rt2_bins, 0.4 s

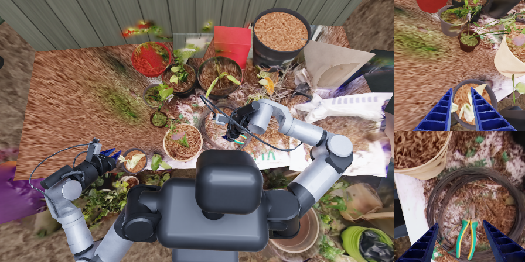R 363 -74 160, 11 44 -89, 98 -17 4, 72. L 231 411 211, 71 -34 -61, -34 -93 12, 30. Camera 14 42 1157, 32 1 -95, 3 -100 0

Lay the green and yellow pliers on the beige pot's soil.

0 134 82 70 159 131 88 79 128 128 128 128 128 128 181
